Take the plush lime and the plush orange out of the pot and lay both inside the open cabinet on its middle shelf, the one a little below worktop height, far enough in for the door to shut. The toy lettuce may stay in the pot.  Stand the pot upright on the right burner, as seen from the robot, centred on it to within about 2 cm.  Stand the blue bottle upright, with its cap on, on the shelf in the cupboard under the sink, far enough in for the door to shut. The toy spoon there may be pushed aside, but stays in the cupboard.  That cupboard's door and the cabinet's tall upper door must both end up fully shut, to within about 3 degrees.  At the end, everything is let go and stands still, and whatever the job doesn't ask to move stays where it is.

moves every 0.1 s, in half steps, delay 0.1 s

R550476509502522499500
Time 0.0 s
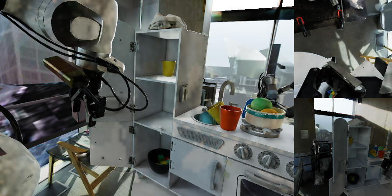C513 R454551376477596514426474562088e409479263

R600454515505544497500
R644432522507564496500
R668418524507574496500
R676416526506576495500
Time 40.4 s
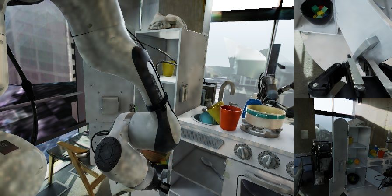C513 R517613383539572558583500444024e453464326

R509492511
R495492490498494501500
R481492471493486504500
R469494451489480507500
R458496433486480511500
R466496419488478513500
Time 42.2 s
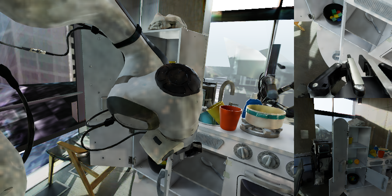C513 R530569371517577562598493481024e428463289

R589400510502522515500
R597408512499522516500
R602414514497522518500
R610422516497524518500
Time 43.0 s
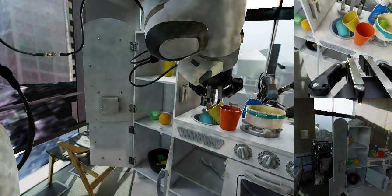C513 R559526381533569565592494460024e430461297

R657516576494536521505
R665550589492540519508
R672574596491542516500
R672592602492544514507
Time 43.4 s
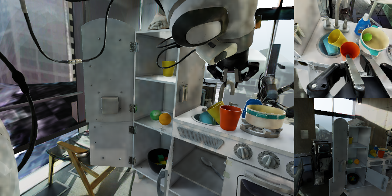C513 R577520394540569561585497447032e443461310

R671598606493544515500
R630590575494534513500
R592580542494522513500
R560568510495514511500
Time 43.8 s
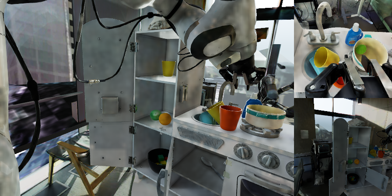C513 R593525409547570554576498435036e457464323

R538556491495510511500
R528554483495510511500
R525558480494510513500
R522558484493508510500
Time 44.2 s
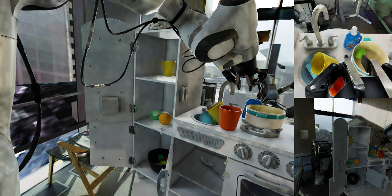C513 R596526409548570553575499433036e460466327

R516546490493504508500
R507526498496502505500
R499506502
R495494503
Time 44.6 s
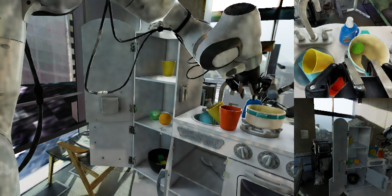C513 R599533408547573549573500431036e463468329

R494490500
R492492498
R493496496
R493498496
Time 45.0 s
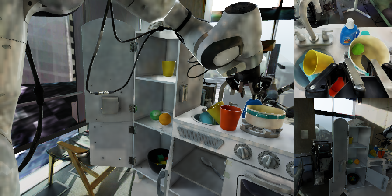C513 R599532408547573550573500432036e463468329

R492500498
R492500498
R492500498
R492502498
R492502498
R493504496
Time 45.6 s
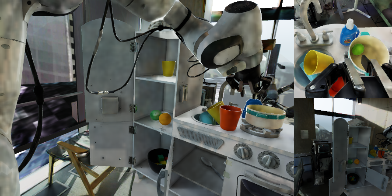C513 R599532408547573550573500432036e463468329

R494504498
R496502499
hold
hold
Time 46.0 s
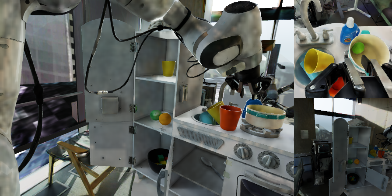C513 R598532407546573550573500432036e463467328

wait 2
R512518514
R524534526
R535550536
R547560544
R554556550
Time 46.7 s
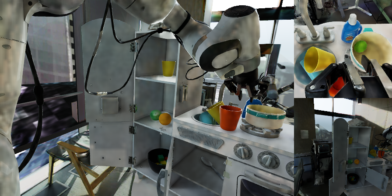C513 R598538409545575549573501432036e464469330

R558548551
R556542550504500495500
R554536550504500495500
R549524540504500495500
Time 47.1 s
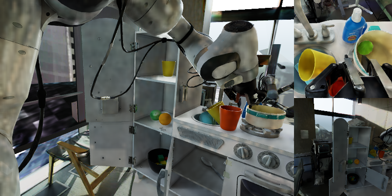C513 R601545414544575549573501432036e469472335

R541512529504500495500
R535504523504500493500
R532498518506500493500
R528498517506500495500
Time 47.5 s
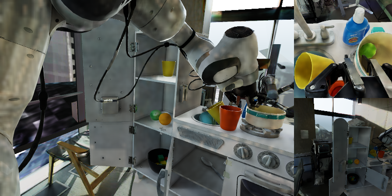C513 R603547416545575549573500432036e471474337

R527500514504500495500
R526502512503500497464
R519504508501500496464
R513504504501500498467
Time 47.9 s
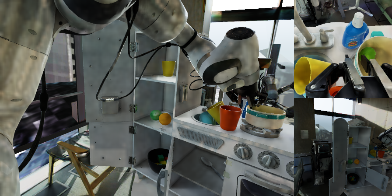C513 R606547418546574550573500432024e472475338

R506500500500500500477
R501498498500500500487
R496496499502500501494
R494496498502500501494
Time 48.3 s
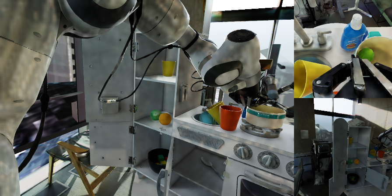C513 R607547418547573550573500432006e474476339

R494496498500500500495
R494498498
R494498498
R494498498
R494498498
R494498498
R494498498
R494498498
R494498498
R495498496
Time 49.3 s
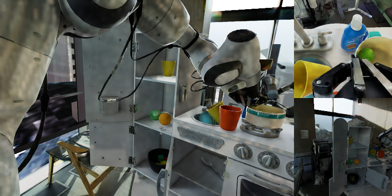C513 R607547418547573550573500432006e474476339

R495500496
R495502496
R495504494
R497502495
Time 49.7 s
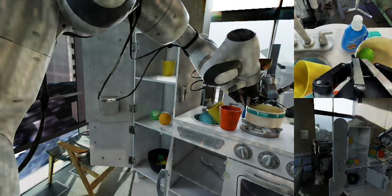C513 R606546418546573550573500432006e473476339

hold
hold
hold
hold
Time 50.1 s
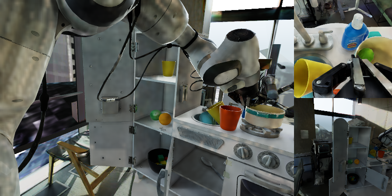C513 R606547418546573550573500432006e473476338

hold
hold
R504472499
R505442497
R530438476
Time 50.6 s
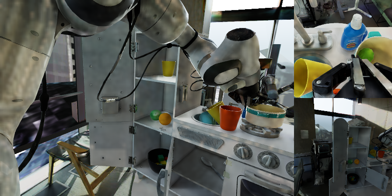C513 R607544417548573549573498432006e473475338

R553446455
R579468432502498507495
R600488417500498506495
R613502415
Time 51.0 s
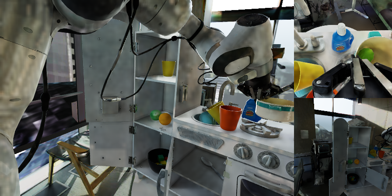C513 R614537406548573548572499430006e474475336

R622508422502494501495
R618516435504494501495
R612518446504492501495
R591528469504492501495
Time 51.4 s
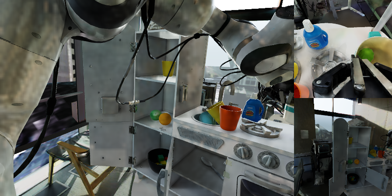C513 R628538391548574547571499429006e481480334

R571536488504492499495
R548548506504492499495
R532556518504492499495
R523540520504492499495
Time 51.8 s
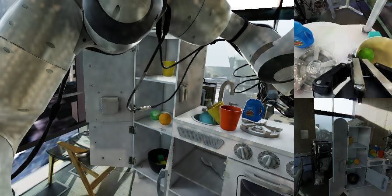C513 R634544387547575547571499430006e487484334

R522522517507494498495
R522506517507494498495
R523500515507496498495
R523500515505496497495
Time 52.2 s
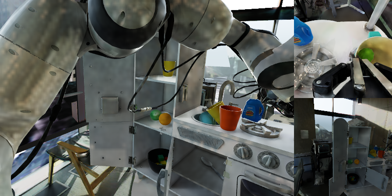C513 R634547387546575547572499430006e489486335

R521502515505496497495
R519502512505496497495
R514500508
R509498505502498499521
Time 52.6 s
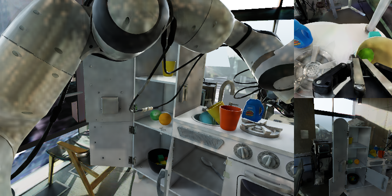C513 R636547389547573549573500431006e490488335

R503498503502498501521
R497498503499498502520
R495500503499498502510
R494500500
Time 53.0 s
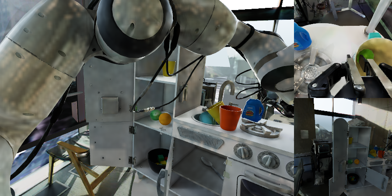C513 R637547390547573550573500432027e491489335

R494502498
R495502496
R495502496
R497502497
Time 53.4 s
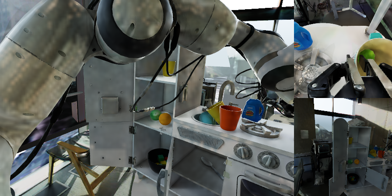C513 R637547389546573550573500432026e491489335

R497500497
R497500497
R497500495
R497500495
R497500497
R497500497
R496500499
R496500499
R496500499
R496500499
R496500499
R496500499
R496500499
R496500499
R496500501
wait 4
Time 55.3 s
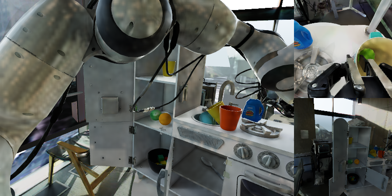C513 R636547389546573550574500432026e491488335

hold
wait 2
R477470487503496497506
R451440475507492496506
R427434507521476487532
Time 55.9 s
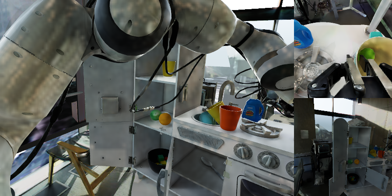C513 R635545388546573550574499433032e489486333

R408440543535462479527
R404468584545450476540
R409492606548446473537
R438518630547450475534
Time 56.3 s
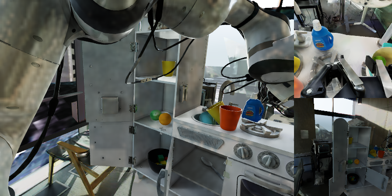C513 R622538399539557573588502452063e484480329

R466536647549454475525
R494530605534470483515
R518520560522486490506
R535502521514496494500
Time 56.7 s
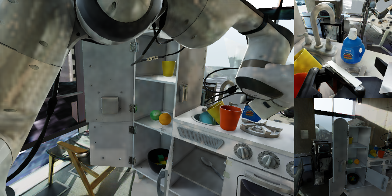C513 R613544416526541587596501471088e486481329

R538484505512500495500
R537480501512502495500
R535484502509502497500
R530492503507502498500
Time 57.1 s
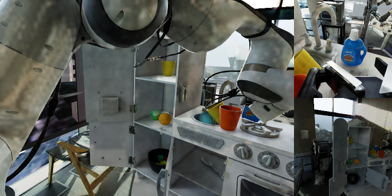C513 R615542416526538589596500471088e488483329

R522498504
R513498506
R505498506
R499496502
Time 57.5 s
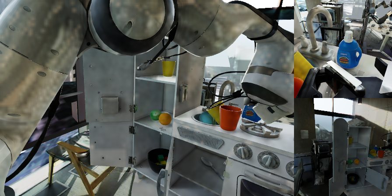C513 R618542417527536589596501471088e490485329

R498496499
R497498497
R497500497
R497502497
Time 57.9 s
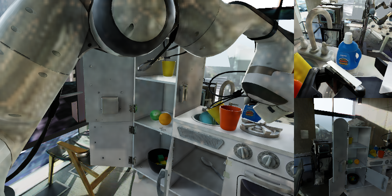C513 R618542417527536589596500471088e491486330

R497502497
R501514517
R507528538500498500500
R514540557
R520546571500496500500
R525544570
R527538564
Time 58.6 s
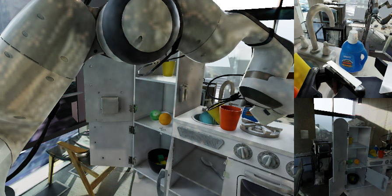C513 R617547425524535590597501474088e493490332

R526532558
R527528556
R523518540
R521510527498506499500
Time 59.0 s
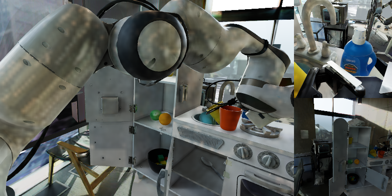C513 R619552432523535591597500476088e496495336

R519504514498506501500
R517500507498506501500
R515502507498506501500
R513504504497506503500
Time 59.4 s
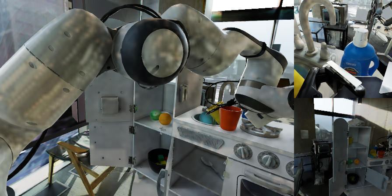C513 R620551433523535591597500475088e497497337

R509506505497506503460
R505506506498504501460
R501506502498502501460
R500504500498500499460
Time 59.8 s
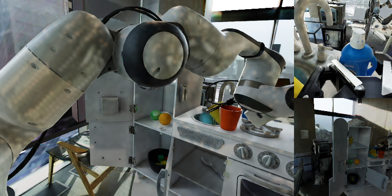C513 R621552435525535590596501473070e497498338

R501504496498498499460
R499502496498498499460
R499502496498498499460
R499504498
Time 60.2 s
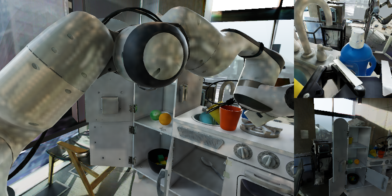C513 R621552434525536590596500473070e497498338

R496504499
R496504499
R496502499
R496502499
R496502499
R496502499
R496502501
R498502501
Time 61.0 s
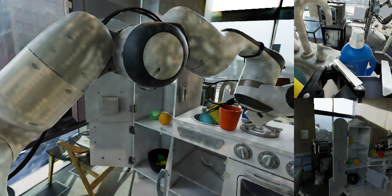C513 R621552434525536590596500473070e497498338

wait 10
R490460470
R482416440
R467396394
R450384360
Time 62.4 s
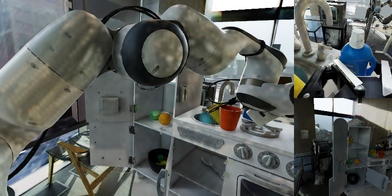C513 R621548430524537590597499474070e495494335

R430402331
R412428319
R398454319
R387468326
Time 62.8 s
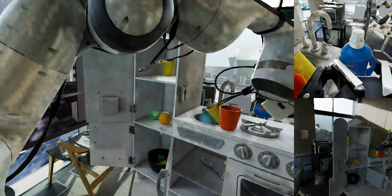C513 R617537405524537590596501473070e487482326

R368482341503498497490
R355490356504496495490
R339508376504492495490
R329522394502492492490
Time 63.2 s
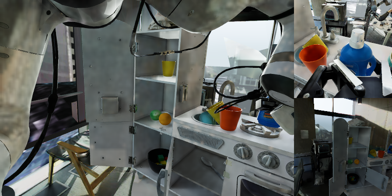C513 R602539382522537590597503475070e476472318

R333554429502490492490
R341580458502490492490
R363606496503490490490
R385620522503492490490
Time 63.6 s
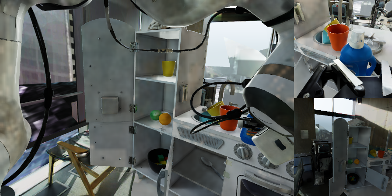C513 R581553373516538591598504481070e468467314

R410626544505494489490
R428628558505496489490
R443636564503498490490
R453642565501498490490
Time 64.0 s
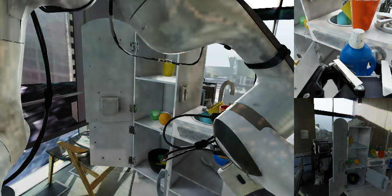C513 R567574380511536593599505487070e472470316

R459646565499498489490
R462648564499500489490
R464650562499500489490
R464652562499500489490
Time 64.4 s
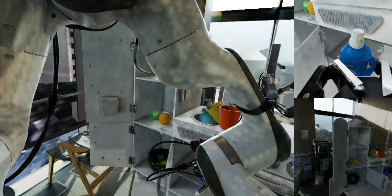C513 R558597390507535593599505490070e482477322

R484604545499502489490e556554521
R504556528499502489490e535532508
R523514513499504489490
R535490502497508489490
